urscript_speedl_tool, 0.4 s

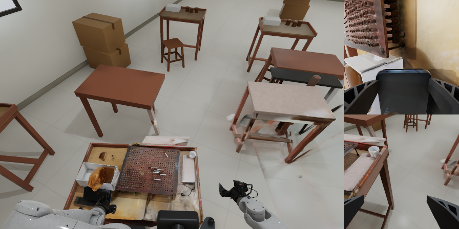R 343 1047 409, -20 58 79, 97 3 22, 89. L -368 1130 359, -6 72 69, -11 68 -72, 74. Camera 1205, 1 74 68, 100 -2 0

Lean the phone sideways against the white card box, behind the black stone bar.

speedl(in_tool([0.000, 0.000, 0.000, 0.00, 0.00, 0.00]), a=5) # right
rq_move(2) # right
speedl(in_tool([-0.012, 0.000, 0.011, 0.16, 0.01, -0.03]), a=5) # left
rq_move(161) # left
